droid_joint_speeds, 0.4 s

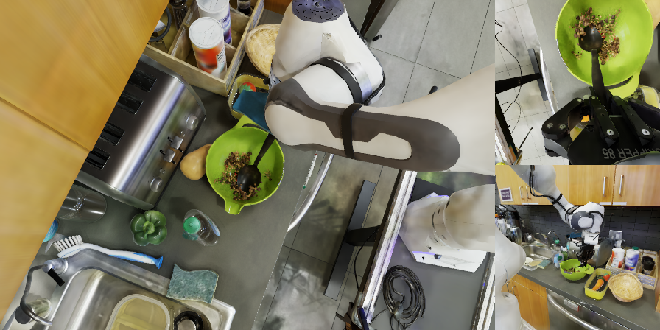R joints -66 -14 55 -143 29 131 73, 442 -54 140, 1 18 -98, 96 -27 -4, 18. Camera 416 204 871, 8 -21 -97, -93 -36 0

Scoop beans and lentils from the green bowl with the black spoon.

[-0.07, 0.43, -0.27, 0.11, 0.33, -0.21, -0.58, 1.00]
